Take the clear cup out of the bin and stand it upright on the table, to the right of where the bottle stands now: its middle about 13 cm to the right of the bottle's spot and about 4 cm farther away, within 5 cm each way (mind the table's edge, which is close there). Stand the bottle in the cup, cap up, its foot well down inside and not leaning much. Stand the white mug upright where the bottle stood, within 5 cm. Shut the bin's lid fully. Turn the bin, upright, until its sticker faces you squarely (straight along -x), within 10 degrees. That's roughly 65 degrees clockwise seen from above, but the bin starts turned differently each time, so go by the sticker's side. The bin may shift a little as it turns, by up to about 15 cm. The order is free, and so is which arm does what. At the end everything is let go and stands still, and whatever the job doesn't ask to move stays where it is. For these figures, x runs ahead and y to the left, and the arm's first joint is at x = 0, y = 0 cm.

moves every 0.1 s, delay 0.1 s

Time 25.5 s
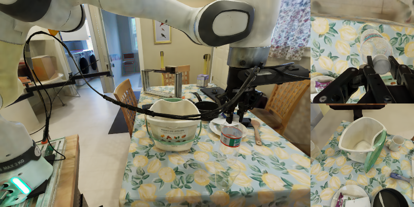C525 R562569348501600501401501486027e442480348

R507546501
R507546501
R506544501
R505532501
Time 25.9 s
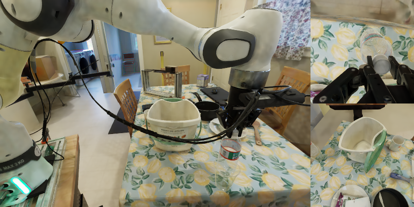C525 R562583348499600500401499486027e447486348

R503527501
R503522501
R502520501
R501518501
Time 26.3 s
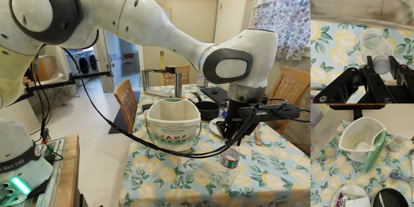C525 R563591348499600500401499486027e449490348

R501516501
R500514501
R500512501
R500511501
